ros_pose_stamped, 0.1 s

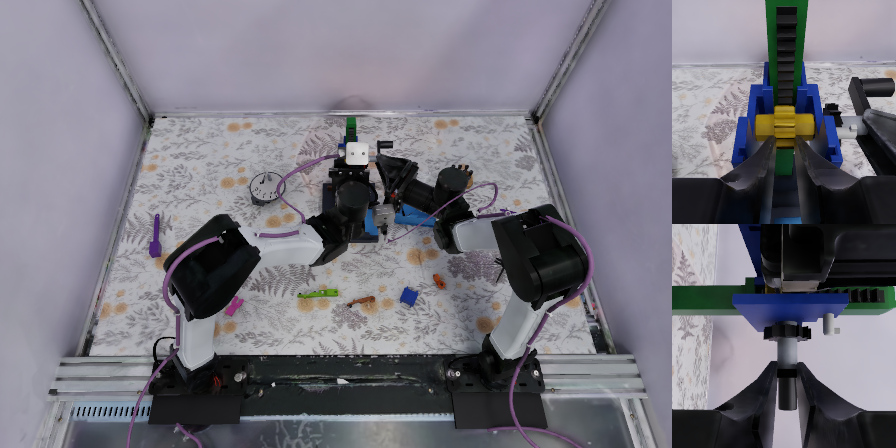R 421 -80 193, 53 85 -3, 2 2 100, 15. L 411 -13 201, 100 -3 -2, -3 -100 1, 15. Camera -192 20 958, 51 0 -86, -1 -100 0
right_pose: {position: {x: 0.4212, y: -0.0796, z: 0.1929}, orientation: {x: 0.200, y: 0.689, z: 0.670, w: 0.190}}
right_gripper: {position: 0.0155}
left_pose: {position: {x: 0.4108, y: -0.0133, z: 0.2011}, orientation: {x: 0.712, y: -0.007, z: 0.702, w: 0.014}}
left_gripper: {position: 0.0148}

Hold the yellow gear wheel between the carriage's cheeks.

right_gripper: {position: 0.0003}
left_pose: {position: {x: 0.4108, y: -0.0140, z: 0.2013}, orientation: {x: 0.715, y: -0.010, z: 0.699, w: 0.017}}
left_gripper: {position: 0.0262}
